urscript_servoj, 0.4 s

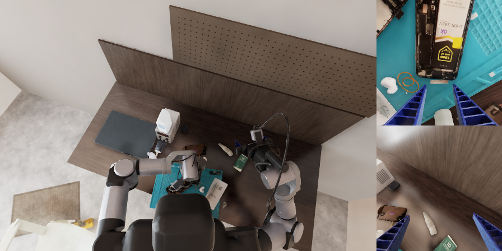R joints -17 -47 -28 -132 -59 90 -82, 441 -327 257, 79 19 -58, 25 -97 2, 103. L joints -82 20 -73 -89 72 84 -127, 311 -64 28, 0 0 -100, 77 64 0, 44. Camera 67 -30 1216, 42 -2 -91, -3 -100 1
servoj([-0.2997, -0.8241, -0.4919, -2.2965, -1.0249, 1.5769, -1.4321]) # right
rq_move(0) # right
servoj([-1.4341, 0.3575, -1.2673, -1.5574, 1.2608, 1.4704, -2.2159]) # left
rq_move(145) # left

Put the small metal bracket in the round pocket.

servoj([-1.4182, 0.3467, -1.2836, -1.5387, 1.2444, 1.4506, -2.2059]) # left
rq_move(147) # left
